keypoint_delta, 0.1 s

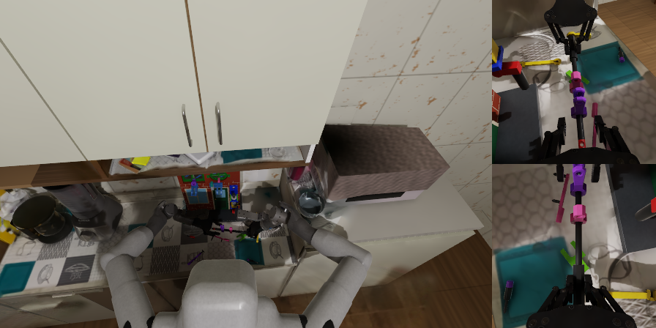R 36 1168 528, -49 87 10, 12 -5 99, 15. L -111 1173 546, 87 49 -10, -14 4 -99, 40. Camera 1231, 2 77 63, 100 -2 0

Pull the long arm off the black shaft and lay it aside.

R500500500502499515499500486 L512506500500501508499501488
